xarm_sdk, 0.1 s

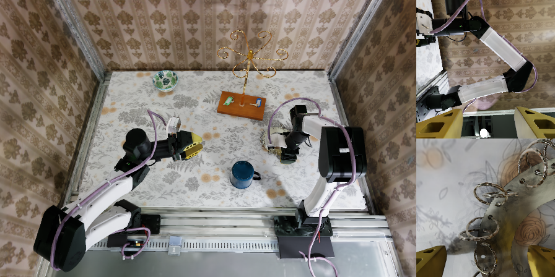R 297 -271 13, 1 20 -98, 100 -2 1, 65. L 194 59 276, 17 -98 2, -3 1 100, 39. Camera -178 12 966, 49 2 -87, 2 -100 -2
right.set_servo_cartesian([297.3, -270.6, 13.0, 179.6, -11.4, 89.1])
right.set_gripper_position(592)
left.set_servo_cartesian([194.3, 59.0, 276.1, 89.0, -1.8, 10.1])
left.set_gripper_position(359)

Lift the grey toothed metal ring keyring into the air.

right.set_servo_cartesian([298.3, -268.6, 9.0, 179.8, -11.4, 89.0])
right.set_gripper_position(550)
left.set_servo_cartesian([194.3, 59.0, 276.0, 89.0, -1.7, 10.1])
left.set_gripper_position(364)
